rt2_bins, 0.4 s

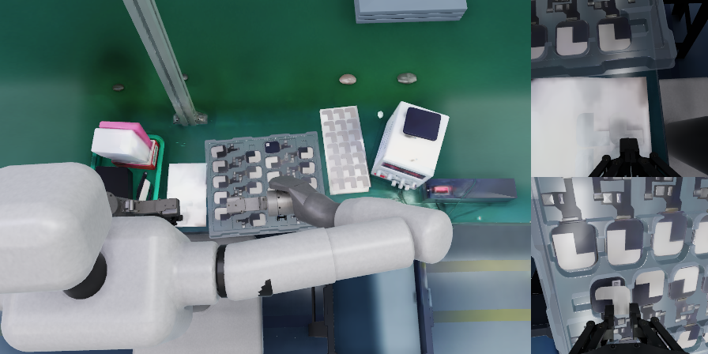R 211 -306 42, 21 2 -98, 98 6 21, 16. L 186 -25 12, 0 -62 -78, -100 0 0, 0. Camera -51 -267 1243, 27 0 -96, -3 -100 -1

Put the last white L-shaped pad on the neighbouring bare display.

0 127 128 128 128 128 128 219 128 128 128 128 128 128 255
